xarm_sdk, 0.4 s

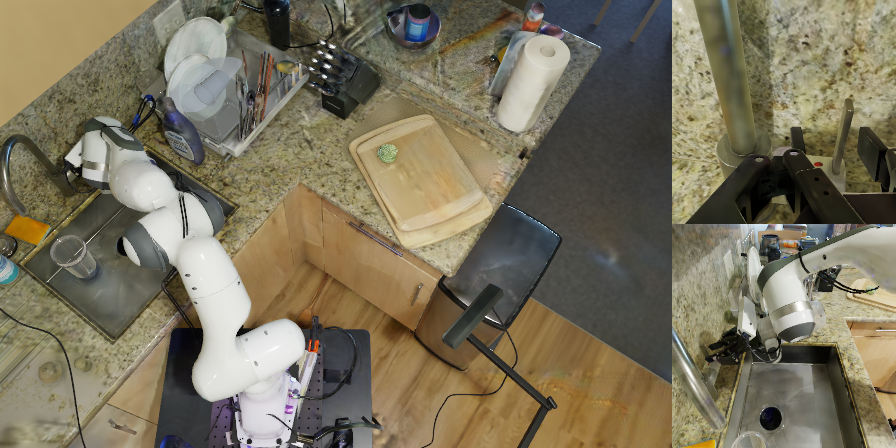R 645 594 137, 42 84 -35, 89 -45 0, 45. Camera -275 -184 1482, 45 0 -89, 0 -100 1
arm.set_servo_cartesian([645.4, 593.7, 137.0, 179.6, -69.5, 63.6])
arm.set_gripper_position(433)

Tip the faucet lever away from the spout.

arm.set_servo_cartesian([669.1, 612.5, 126.5, 179.8, -69.8, 62.1])
arm.set_gripper_position(287)
